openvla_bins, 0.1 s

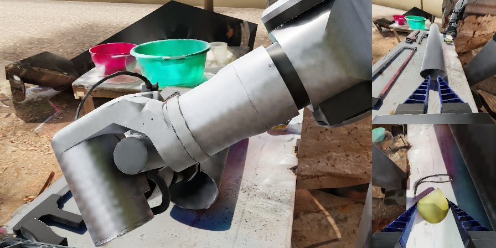R 261 -15 1116, -25 95 -18, -91 -17 37, 79. L -17 66 658, 26 -1 97, 96 -8 -26, 21. Camera 472, 0 -91 -41

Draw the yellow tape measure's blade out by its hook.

128 129 128 128 128 128 96 128 128 128 128 128 128 54
